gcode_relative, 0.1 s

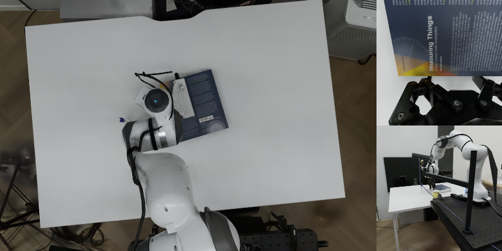R 641 152 20, 0 0 -100, -98 -19 0, 84. Camera 527 79 1237, 4 -1 -100, -9 -100 1

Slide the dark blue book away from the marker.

G91 G1 X4.3 Y-15.0 Z-0.4 A0.1 B-0.2 C-1.2 S84.2
